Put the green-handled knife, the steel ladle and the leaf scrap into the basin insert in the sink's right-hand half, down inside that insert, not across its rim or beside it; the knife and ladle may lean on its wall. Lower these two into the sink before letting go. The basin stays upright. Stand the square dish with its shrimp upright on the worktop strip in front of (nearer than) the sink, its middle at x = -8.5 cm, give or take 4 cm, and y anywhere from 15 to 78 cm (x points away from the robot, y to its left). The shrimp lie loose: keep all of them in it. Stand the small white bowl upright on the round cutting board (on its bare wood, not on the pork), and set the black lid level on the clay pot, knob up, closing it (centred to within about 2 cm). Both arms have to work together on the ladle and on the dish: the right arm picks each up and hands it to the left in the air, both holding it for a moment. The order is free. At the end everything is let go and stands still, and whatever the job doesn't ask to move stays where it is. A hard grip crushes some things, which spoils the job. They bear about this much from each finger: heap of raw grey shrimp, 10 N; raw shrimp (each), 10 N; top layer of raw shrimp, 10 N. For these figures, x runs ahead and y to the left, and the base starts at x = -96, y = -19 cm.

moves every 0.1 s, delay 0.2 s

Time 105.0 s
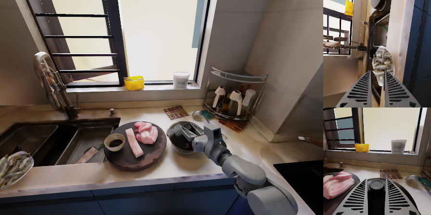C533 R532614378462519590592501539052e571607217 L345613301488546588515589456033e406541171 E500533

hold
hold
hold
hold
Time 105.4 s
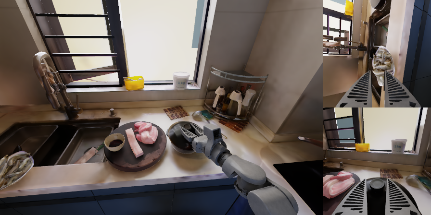C533 R532614378462520590592501539053e571607217 L345613301488546588515589456033e406541171 E500533

R501494501
R500488500
R500484500
R501484501
R502484501
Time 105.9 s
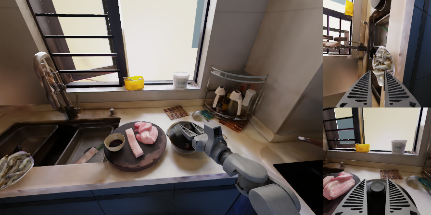C533 R532611378461520590592501539053e572607218 L345613301488546588515589456033e406541171 E500533

R502484501
R502484501
R502486501
R502486501
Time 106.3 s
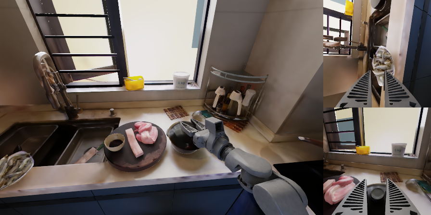C533 R532605378461520590592501539053e572608220 L345613301488546588515589456033e406541171 E500533

R501485501
R501484501
R502484501
R502484501
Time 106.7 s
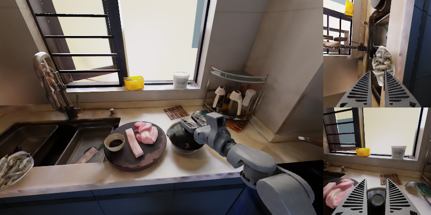C533 R532599378461520590592501539053e571608223 L345613301488546588515589456033e406541171 E500533

R502483502
R502483502
R502486501
R502486501501500499500
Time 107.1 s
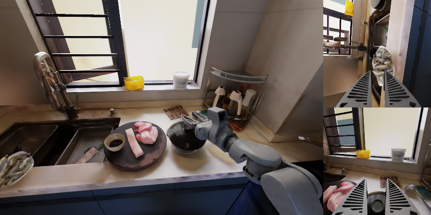C533 R532593378461520590592501539053e571609227 L345613301488546588515589456033e406541171 E500533

R502485502501499499500
R501484502501498498500
R501485502
R501485503501495497500
